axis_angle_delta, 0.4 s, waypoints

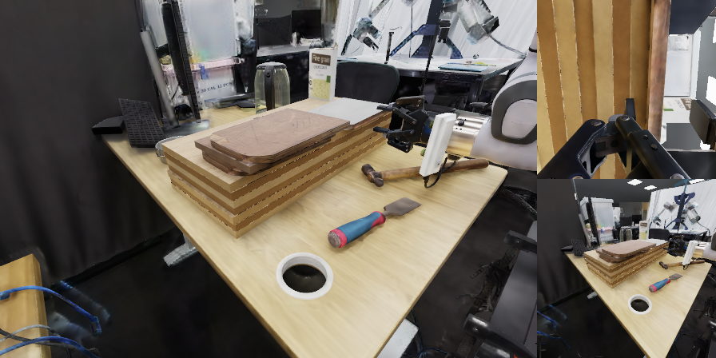R 526 -125 136, 99 14 0, 0 -1 100, 55. Camera 164 513 357, 70 -51 -50, -61 -79 -4

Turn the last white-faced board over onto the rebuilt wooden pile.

position: 2.2 -0.8 -0.3; rotation: -0.19 0.00 -0.98 1.4; gripper: 5.4
